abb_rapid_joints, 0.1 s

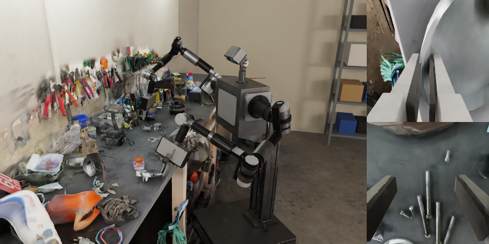R joints 41 49 -47 -98 104 68 83, 473 -475 68, 19 -15 -97, -61 -79 0, 44. L joints 12 56 -23 -95 118 -90 82, 575 297 45, 43 -7 -90, 60 -72 34, 4. Camera 948 1616 805, -32 -88 -34, -94 34 0
T_ROB_R: MoveAbsJ [41.0,49.2,-46.9,-98.5,104.1,68.3,82.9], vmax, fine, tool0;
T_ROB_R: g_MoveTo 44.0;
T_ROB_L: MoveAbsJ [11.7,56.0,-23.5,-95.3,117.5,-90.0,82.1], vmax, fine, tool0;
T_ROB_L: g_MoveTo 4.4;

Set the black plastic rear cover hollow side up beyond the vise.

T_ROB_R: g_MoveTo 44.1;
T_ROB_L: MoveAbsJ [11.7,56.2,-23.4,-95.0,117.4,-90.1,82.1], vmax, fine, tool0;
T_ROB_L: g_MoveTo 0.0;
